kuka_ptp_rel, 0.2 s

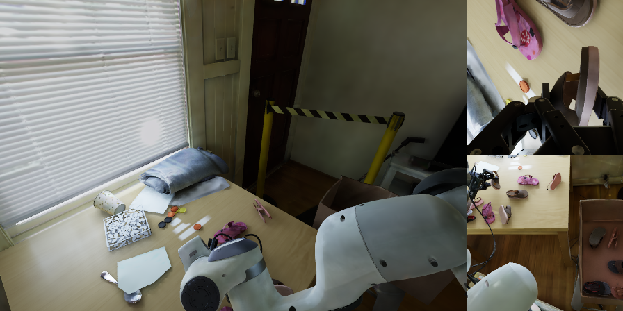R joints 63 76 -20 -58 -36 131 32, 594 517 89, 62 -34 -71, -53 49 -70, 46. Camera 176 702 754, 73 -45 -52, -51 -86 3

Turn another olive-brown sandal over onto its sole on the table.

PTP_REL {A1 0.03, A2 0.05, A3 -0.05, A4 -0.03, A5 -0.01, A6 0.09, A7 0.12}
GRIP(6.2)
